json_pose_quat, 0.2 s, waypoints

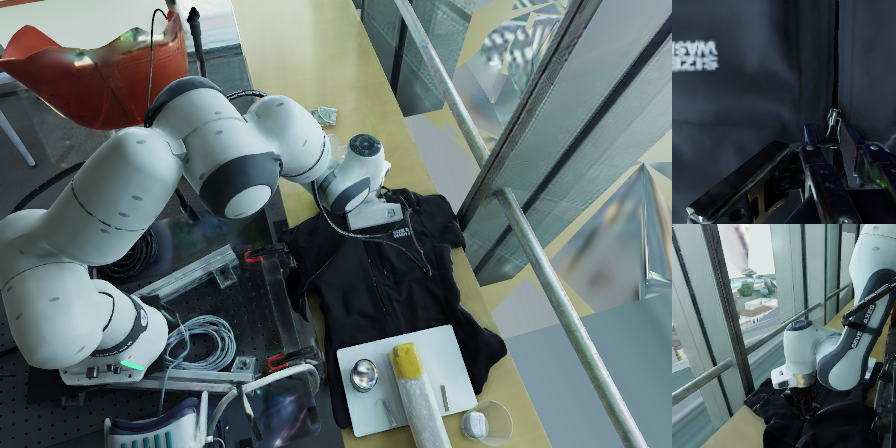R 571 222 39, 2 0 -100, -100 1 -2, 19. Camera 361 -319 1133, 11 44 -89, 97 -25 0
{"arm": {"position": [0.571, 0.222, 0.039], "rotation": [0.005, -0.704, 0.710, -0.007], "gripper": 0.019}}

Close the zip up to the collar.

{"arm": {"position": [0.567, 0.278, 0.035], "rotation": [0.001, -0.705, 0.709, 0.000], "gripper": 0.000}}
